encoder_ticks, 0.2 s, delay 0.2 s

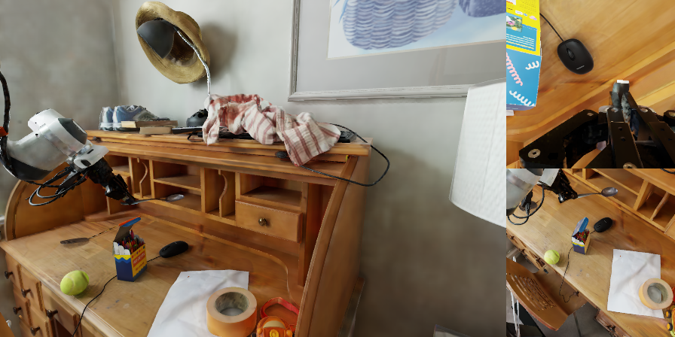R joints 44 15 -29 -128 -59 164 108, 618 162 205, 56 -18 -81, 54 82 19, 9. Camera 246 -671 478, 77 61 -20, 63 -78 0
2547,2215,1716,594,1374,3917,3275,9

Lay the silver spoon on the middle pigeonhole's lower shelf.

2423,2312,1769,683,1427,4058,3138,0
